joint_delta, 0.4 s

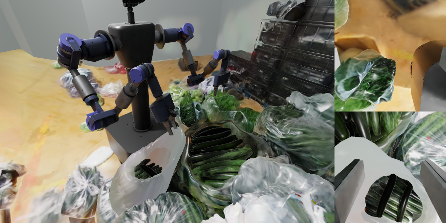R joints 142 -80 -97 -93 15 118 -1, 577 -212 885, 42 11 -90, 42 -90 8, 49. L joints 58 83 -91 -108 -12 139 -18, 417 463 788, 0 -1 -100, -4 -100 1, 90. Camera 1011 -644 1411, -61 55 -56, 67 74 0

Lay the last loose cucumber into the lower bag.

R523499487514513457464498
